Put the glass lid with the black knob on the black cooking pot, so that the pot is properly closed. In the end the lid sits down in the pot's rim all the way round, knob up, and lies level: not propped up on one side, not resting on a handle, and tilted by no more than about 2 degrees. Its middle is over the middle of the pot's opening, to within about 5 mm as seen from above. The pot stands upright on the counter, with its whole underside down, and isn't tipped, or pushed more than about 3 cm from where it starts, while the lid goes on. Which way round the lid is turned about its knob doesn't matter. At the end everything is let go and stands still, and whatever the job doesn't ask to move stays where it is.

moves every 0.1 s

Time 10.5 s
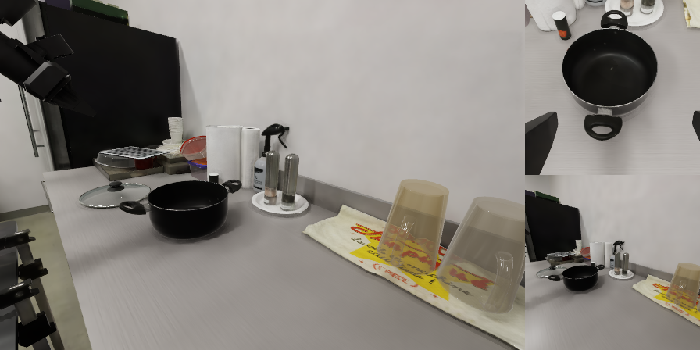C518 R410511372552567554572501430087

R500501504
R501505517499496501500
R501511534499492501500
R499517551498490501500
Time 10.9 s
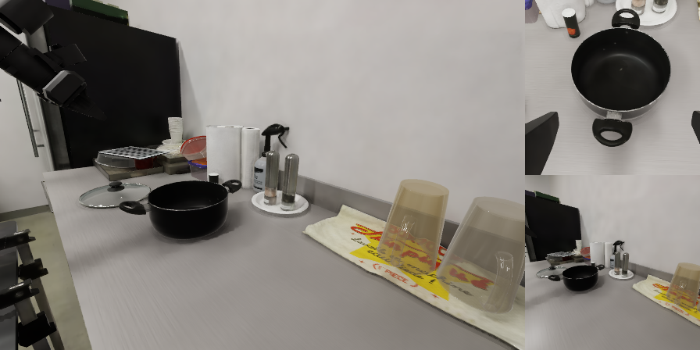C518 R410515381547568556576501435086

R494523565498487502500
R486532576497485502500
R478542583497483502500
R466550586496482502500
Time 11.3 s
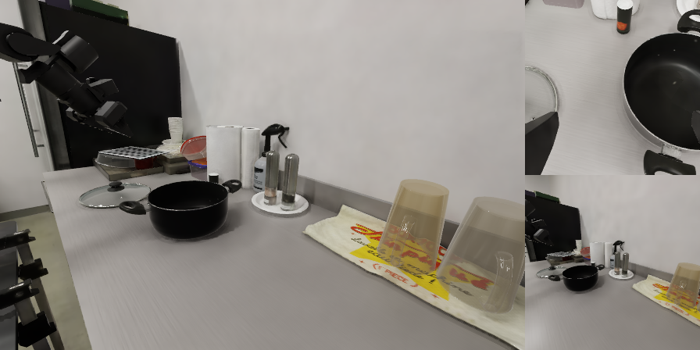C518 R405527407534572561587501450086

R456557584496482502500
R446561579496482501500
R439564570497482501500
R437564557497483501500
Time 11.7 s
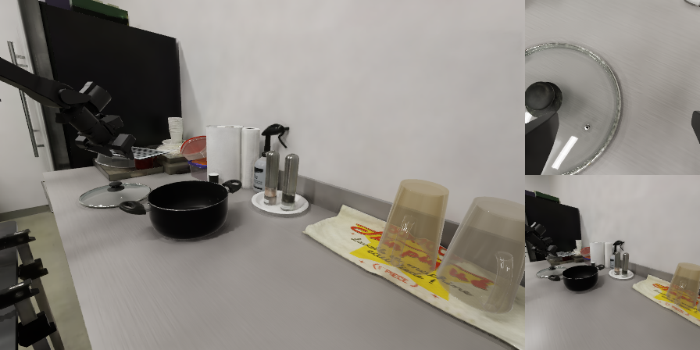C518 R381555440515576563597501476086

R440560545497485501500
R447551533497488500500
R459539522498492500500
R475522512499495500500
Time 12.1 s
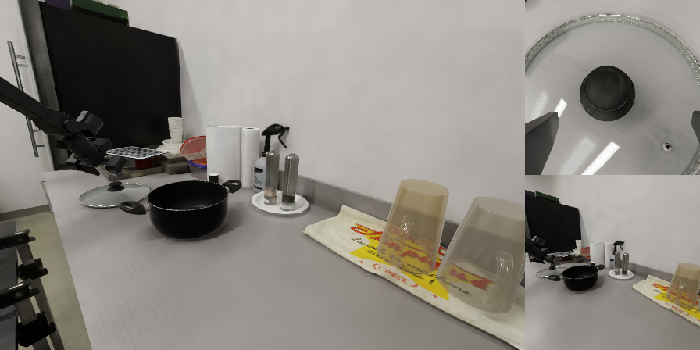C518 R362574451505579561600501490086

R491508505
R500501502
R500498502
R499499500
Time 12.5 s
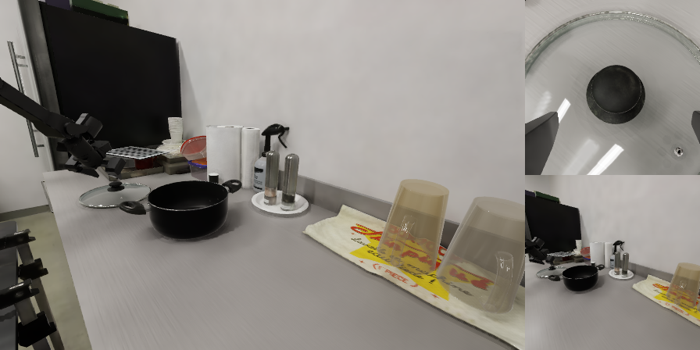C518 R360576452504579561600501492086

hold
hold
hold
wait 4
R500506507
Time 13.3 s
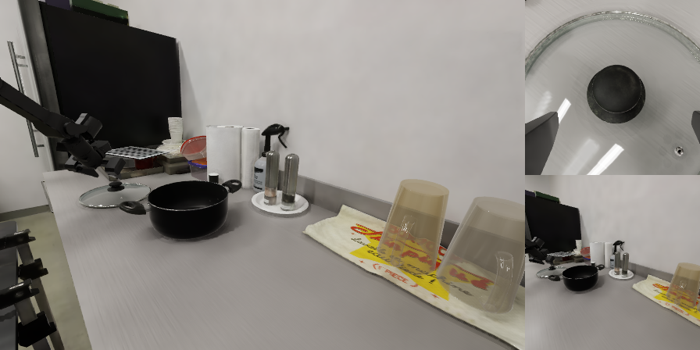C518 R360576452504579561600501492086

R500518521
R498530531
R498527526500499500500
R499514512
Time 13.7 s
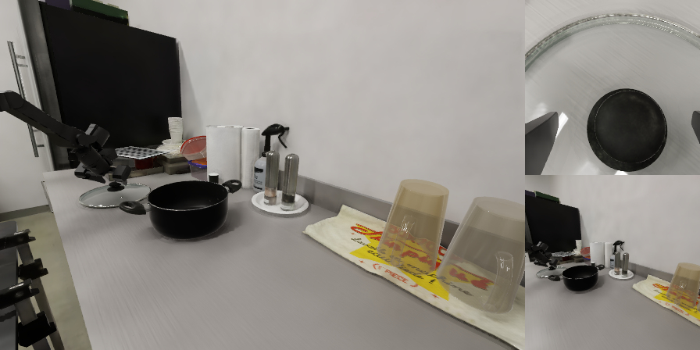C518 R359585461504579561600501492086

R500503504
hold
hold
hold
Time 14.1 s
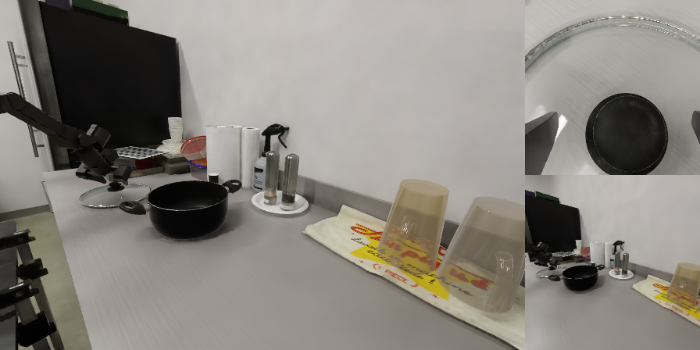C518 R359586462504579561600501492086

hold
R500500499500500500460
R500500500500500500460
R499501500500500500460
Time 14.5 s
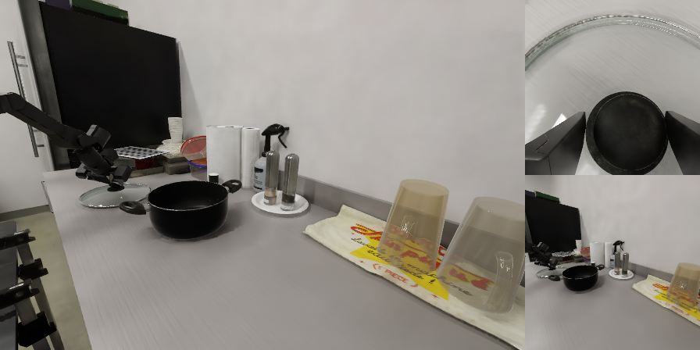C518 R359586462504579561600501492046

R501499500500500500460
R500500499500500500460
R501499500500500500461
R499500500500500500461
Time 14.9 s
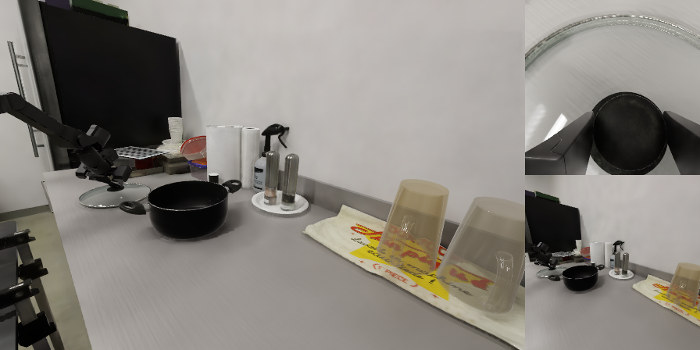C518 R359586462504579561600501492040

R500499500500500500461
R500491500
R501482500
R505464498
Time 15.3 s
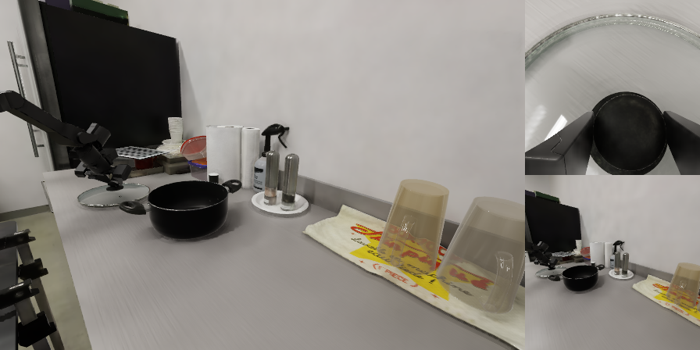C518 R359585461504581559600501492040

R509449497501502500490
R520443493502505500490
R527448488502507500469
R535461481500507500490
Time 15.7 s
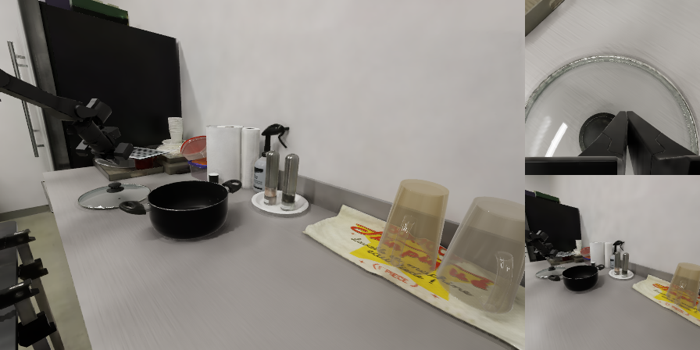C518 R367562458507579561599501486000

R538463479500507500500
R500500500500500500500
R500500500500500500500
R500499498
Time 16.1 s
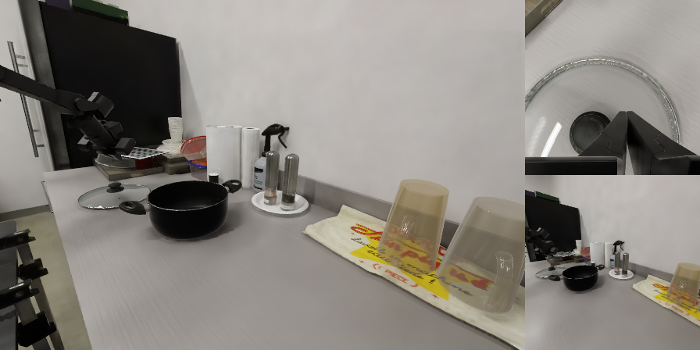C518 R371558456508579560599502484000

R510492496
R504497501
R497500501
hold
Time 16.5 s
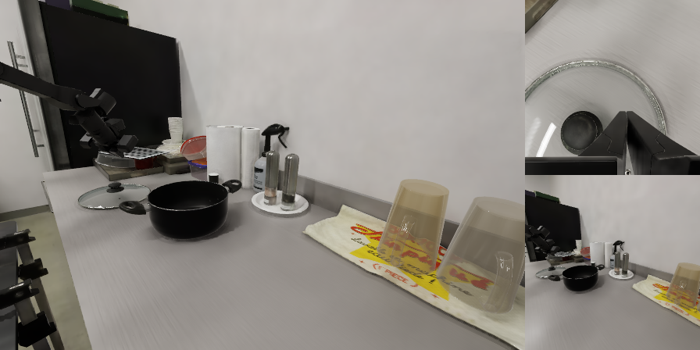C518 R373556455510579561598501482000

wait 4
R496504500500499500540
R490506501500498500540
R488508501500498500540
R489506501500498500540
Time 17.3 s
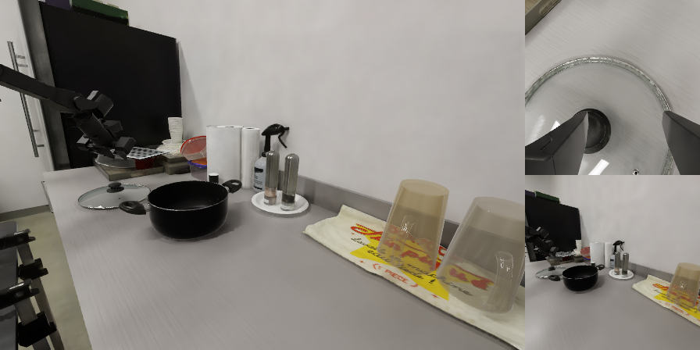C518 R370558455508579561599501485053

R491506501500498500538
R492505501500498500527
R492505501501499500505
R493506500500499500500
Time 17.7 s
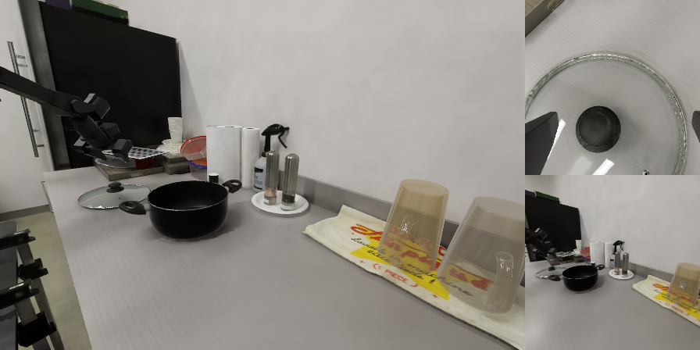C518 R367561455507579561599501487086

R494505500
R494503501500498500500
R495504500
R496503500
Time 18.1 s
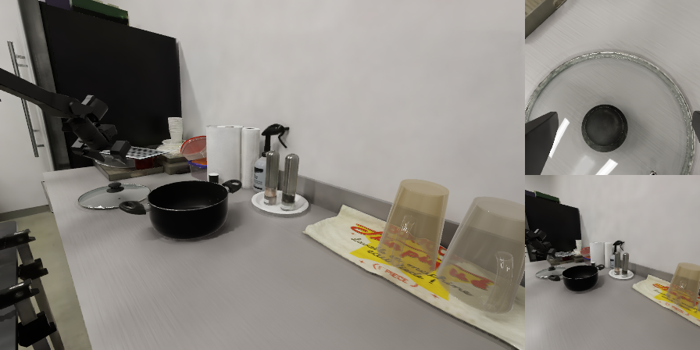C518 R365562456506579561599501488086

R496503500
R497502500
R496502501500499499500
R496503501
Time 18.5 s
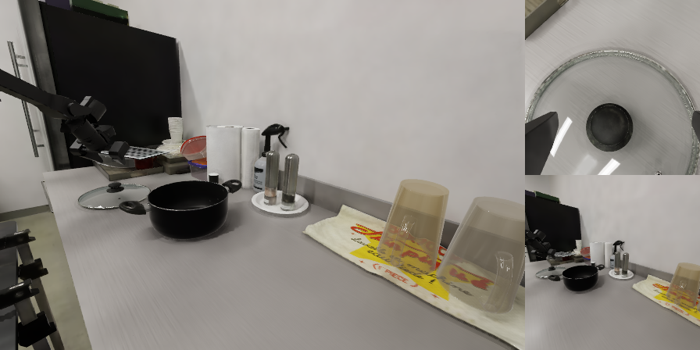C518 R363563456506579561599501489086

R497503500
R496503500500499500500
R496504500
R496503500
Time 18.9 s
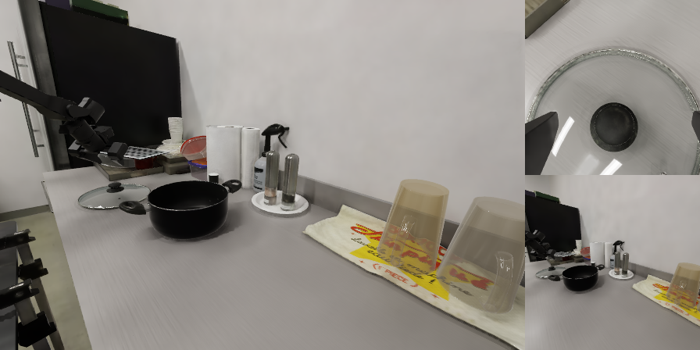C518 R362564456506579562600501490086

R497504500500499500500
R496504500
R498502500
hold
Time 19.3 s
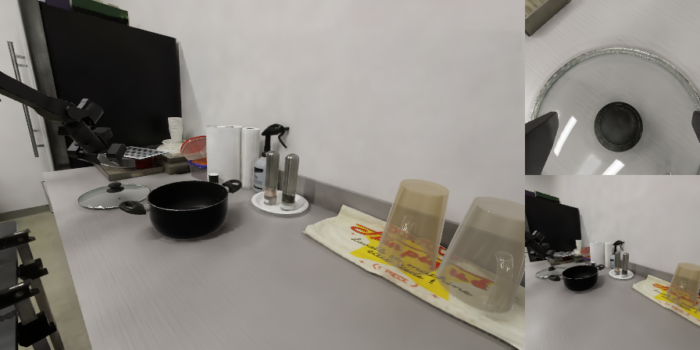C518 R360564456505578562600501491086

hold
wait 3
R499513503
R499543509
R497568511499499501500
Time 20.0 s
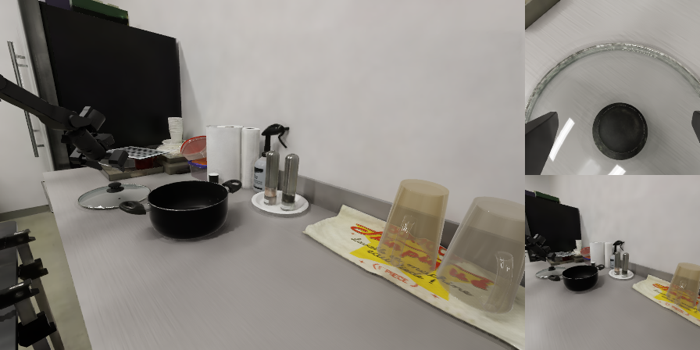C518 R360570457505578562600501491086

R497562507
R498529503
R499505501
hold
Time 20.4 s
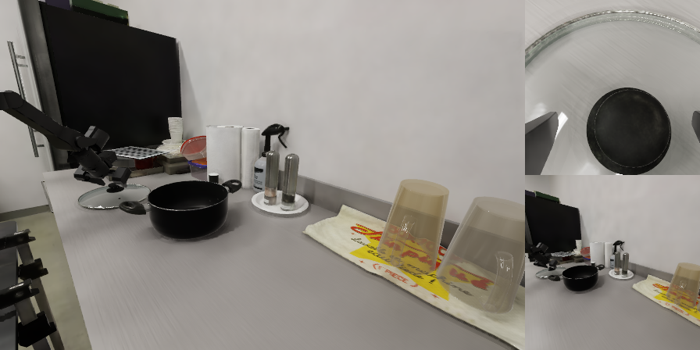C518 R360587459504579561600501492086

hold
hold
R501499501500500500491
R500498502500500500491
R500498502500500500460
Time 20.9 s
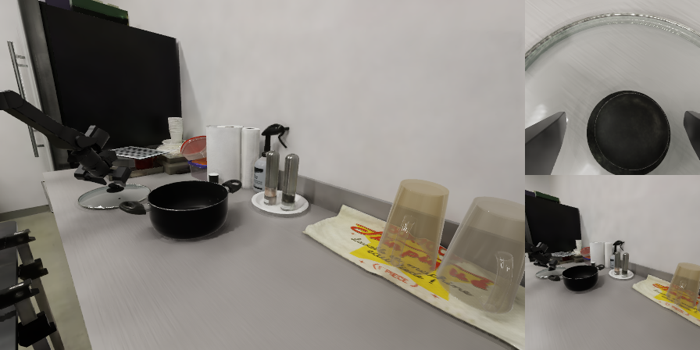C518 R360586459504579561600501492070

R500500501500500500460
R500501500500500500460
R500501500500500500460
R500501500500500500461
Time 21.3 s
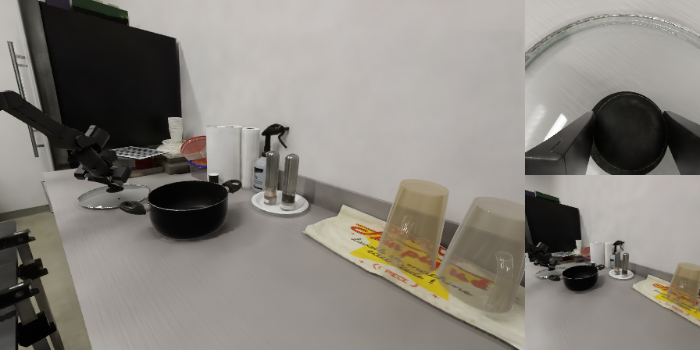C518 R360586459504579561600501492040

R500500500500500500461
R500499500500500500461
R500492500
R500482500
R505464498500501500490
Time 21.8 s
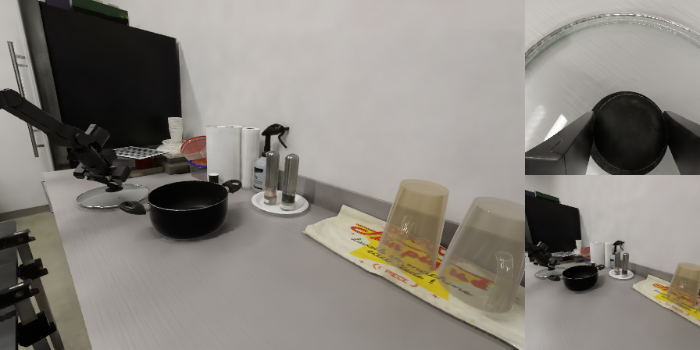C518 R360584458504581559600501492040

R509449497501502500490
R520442493502505500490
R527445489502507500490
R535453484502507500490
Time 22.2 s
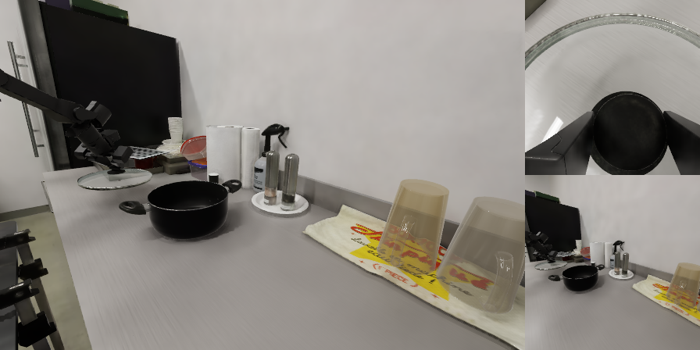C518 R366566456507580559599502487040

R539457482502507499490
R532466484501505499490
R526474487501505499490
R513484494
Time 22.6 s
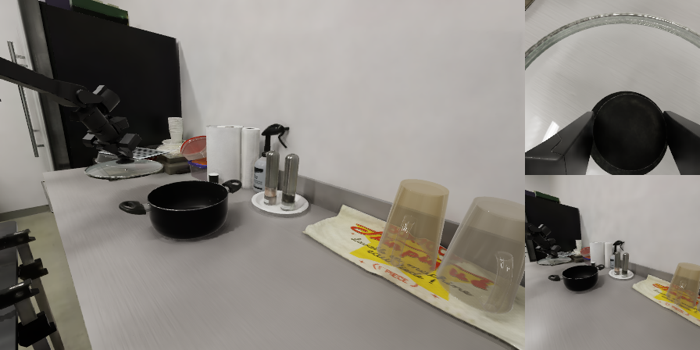C518 R380554449513580559597501477040

R505491499
R500496501
R500496501
R500495501
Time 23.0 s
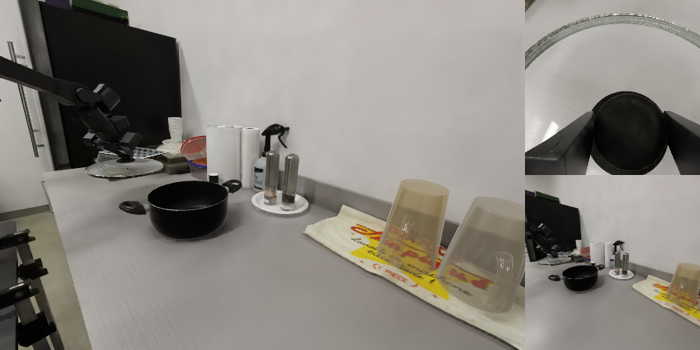C518 R380553449513580559597501477040

R500494501
R501496501
R501497501
hold
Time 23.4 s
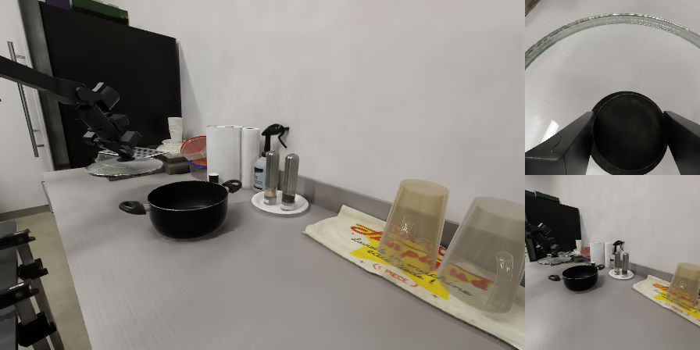C518 R380552450513579560597501477040

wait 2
R510500497500502500490
R537501490500507500490
R572504478499514501490
R599505464500520500490
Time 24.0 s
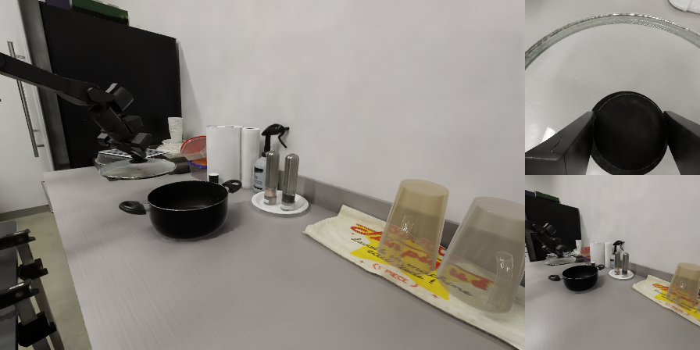C518 R394552446518579558595502469040

R610506451500524500490
R608507441500524500490
R596506438500522500490
R575505444500518500490
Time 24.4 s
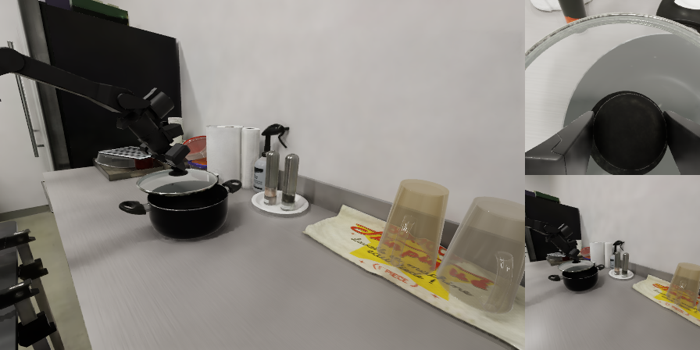C518 R440555422537579548578501437040

R545503463500511500490
R516502485500504500490
R502500499
R498501502
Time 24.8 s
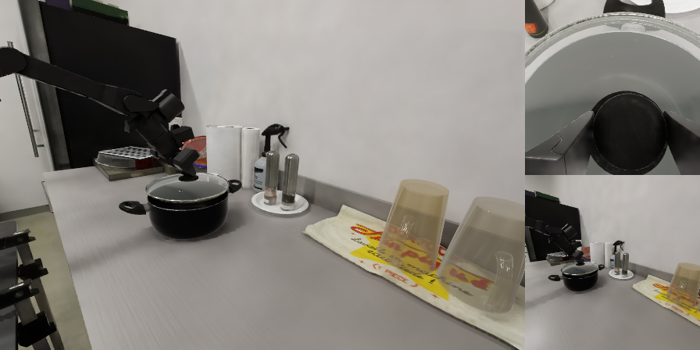C518 R447556416541579546574501432040

hold
hold
hold
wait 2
R500504500
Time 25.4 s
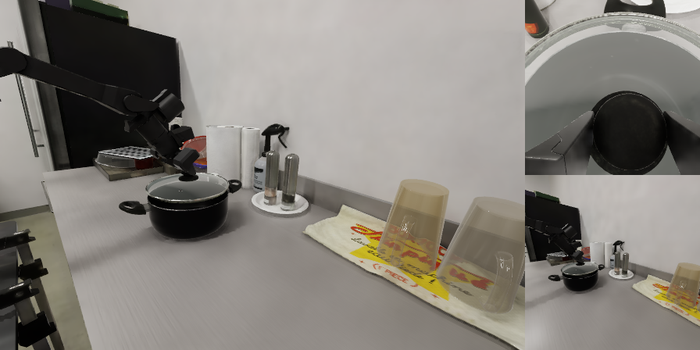C518 R447556416540579546574501433040

R501506500
R500507500
R500507499
R500505500
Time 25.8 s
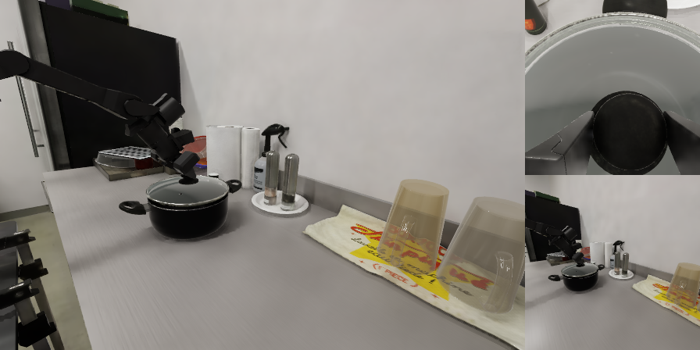C518 R447558416540579546574501432040

R500505500
R500505500
R500505500
R500503500
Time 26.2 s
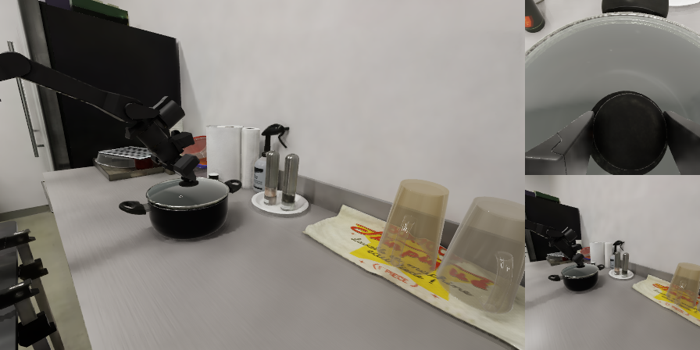C518 R447560416540579546574501432040

R499503501
R500504500
R500505500
R500505501
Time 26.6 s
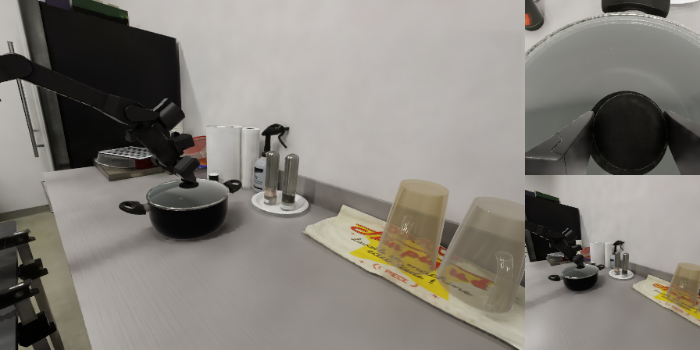C518 R448561416540579546574501432040

R500504500
R500503500
R500505500
R500505500
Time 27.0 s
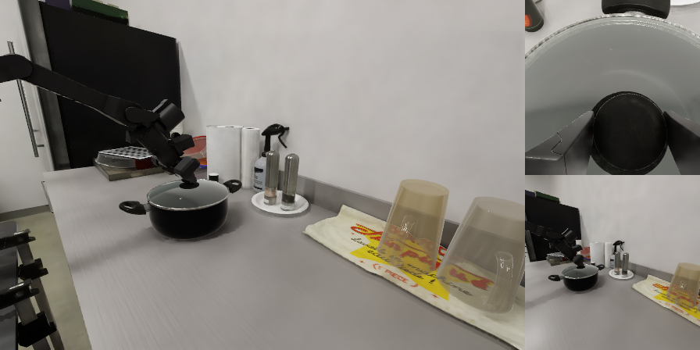C518 R448561416541579546574501432040

R499504499
R499505499
R499505499
R499504499
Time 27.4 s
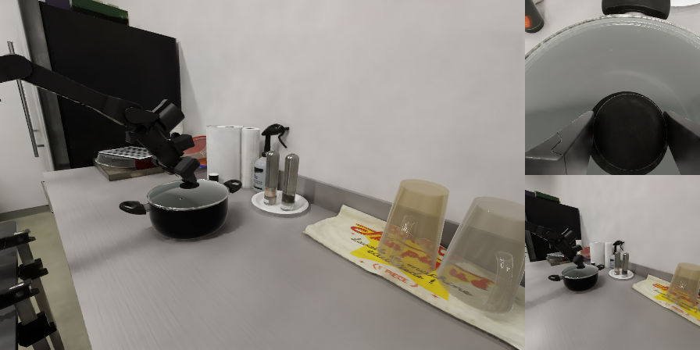C518 R448561416541578546574501433040

R499503500
R499503500
R500502500
R500503500
hold
R499501500500500500525
R499501500500500500525
R499502500499500501524
R500500500500500501505
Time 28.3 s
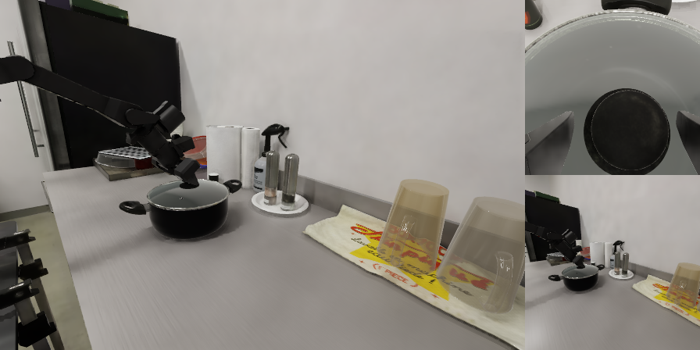C518 R448563416541579546574501433065

hold
hold
hold
hold
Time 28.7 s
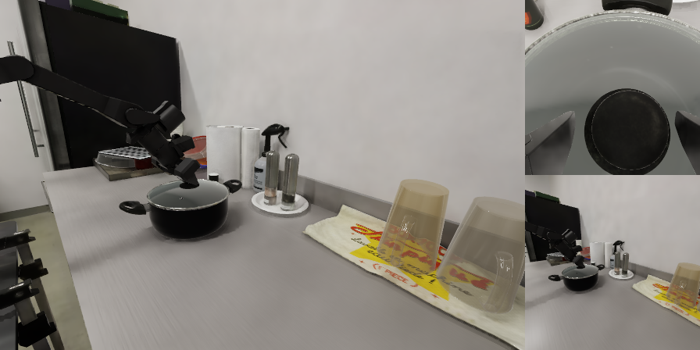C518 R448562416540579546574502433064

R495490496500500500522
R492482491500500500522
R485469486500500500511
R482461481
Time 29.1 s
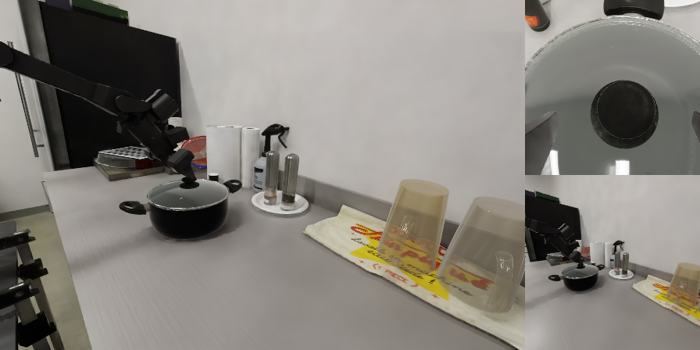C518 R444553412540579546574502433086

R484464483
R487472486
R493486492
R497496498
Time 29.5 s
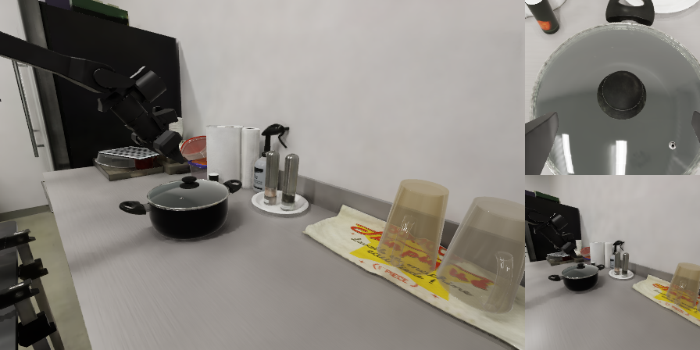C518 R440543408541579546574502433086

hold
hold
hold
hold
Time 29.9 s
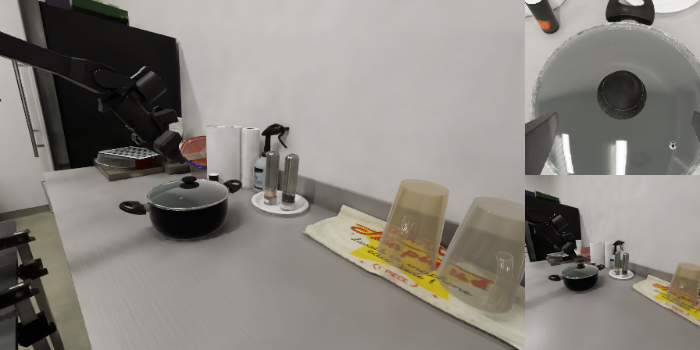C518 R440544408541579546574502433086

hold
hold
hold
hold
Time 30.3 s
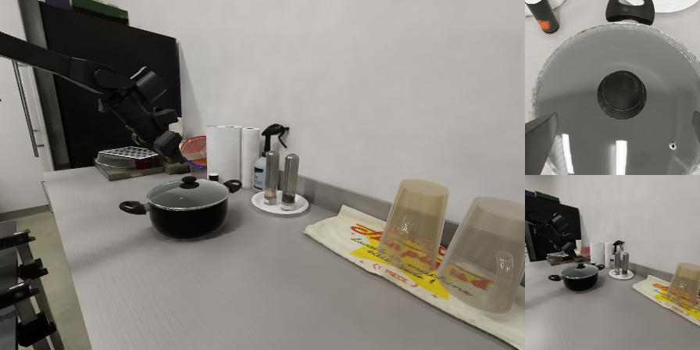C518 R440544408541579546574502433086

hold
hold
hold
hold
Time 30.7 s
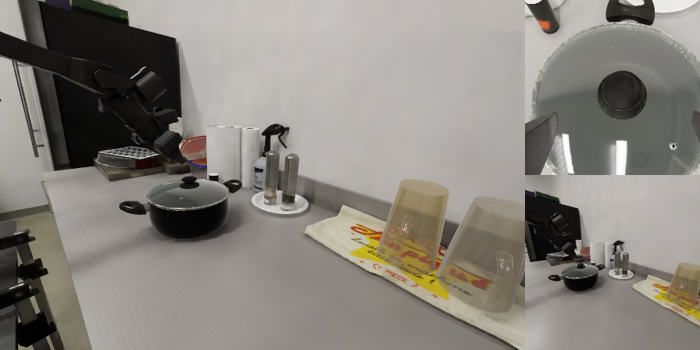C518 R440544408541579546574502433086

done
